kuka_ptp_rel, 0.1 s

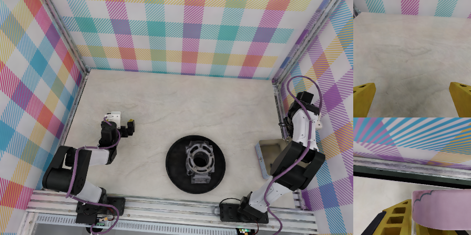R joints -25 105 88 -58 21 55, 337 -531 139, 5 -43 -90, -99 -13 1, 2. L joints -7 90 22 41 -8 -7, 382 278 71, 89 2 -46, 4 -100 3, 93. Camera -90 -10 1000, 48 1 -88, 5 -100 1

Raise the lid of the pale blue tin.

R: PTP_REL {A1 0.02, A2 0.03, A3 0.10, A4 -0.04, A5 0.01, A6 0.02}
R: GRIP(0.0)
